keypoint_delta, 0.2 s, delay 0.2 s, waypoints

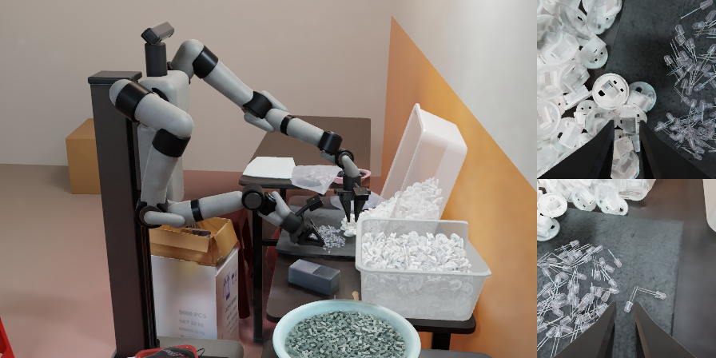R 150 794 1646, 80 60 8, 8 3 -100, 14. L 257 773 1765, 3 98 -21, -99 0 -14, 20. Camera 830, 0 34 94, 100 0 0

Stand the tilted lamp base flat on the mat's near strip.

R506507497500499505501498496 L499509500497500497505500503
